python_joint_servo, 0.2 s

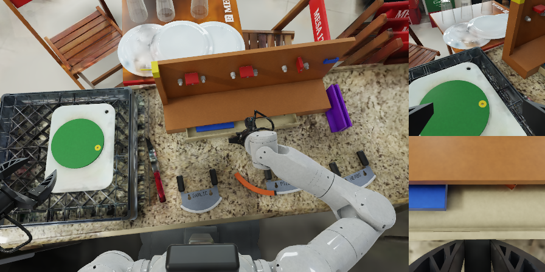R joints -36 -31 21 -119 124 35 -69, 437 -164 31, 48 7 -88, 13 -99 0, 20. L joints -8 50 -21 -124 -68 48 -57, 257 415 319, 76 -31 -57, -39 -92 -1, 90. Camera 137 4 974, 30 -1 -95, 0 -100 1
right.servo_j([-0.625, -0.549, 0.366, -2.070, 2.165, 0.617, -1.197])
right.gripper.move(0.020)
left.servo_j([-0.136, 0.874, -0.370, -2.159, -1.190, 0.835, -1.002])
left.gripper.move(0.090)

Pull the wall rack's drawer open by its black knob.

right.servo_j([-0.674, -0.439, 0.361, -2.236, 2.163, 0.547, -1.212])
right.gripper.move(0.000)
